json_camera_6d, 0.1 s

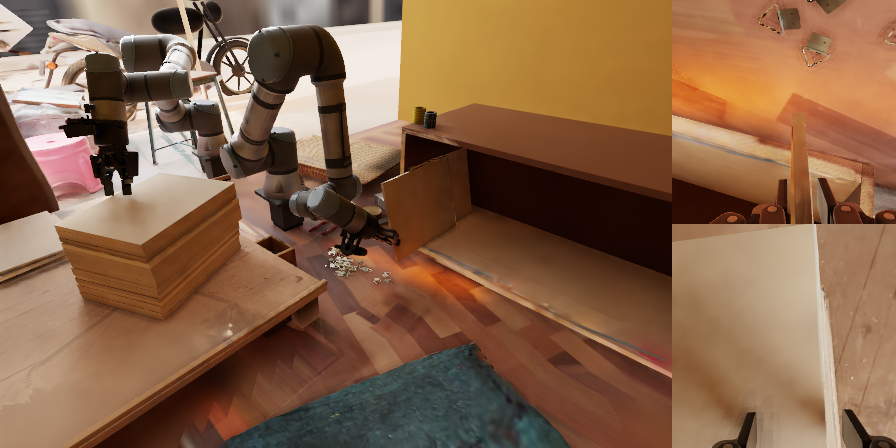R -539 -78 983, 5 99 12, -91 -1 41, 61. L 174 53 1204, 69 36 62, -64 -10 76, 24. Camera 614, -3 -87 -49
{"right": {"position": [-0.539, -0.078, 0.983], "rotation": [-0.405, 0.135, -0.904, -0.913, -0.005, 0.408], "gripper": 0.061}, "left": {"position": [0.174, 0.053, 1.204], "rotation": [-0.337, 0.927, -0.166, -0.639, -0.095, 0.763], "gripper": 0.024}}

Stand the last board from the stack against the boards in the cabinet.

{"right": {"position": [-0.539, -0.078, 0.983], "rotation": [-0.406, 0.134, -0.904, -0.913, -0.005, 0.409], "gripper": 0.060}, "left": {"position": [0.176, 0.064, 1.208], "rotation": [-0.334, 0.929, -0.159, -0.636, -0.097, 0.766], "gripper": 0.024}}
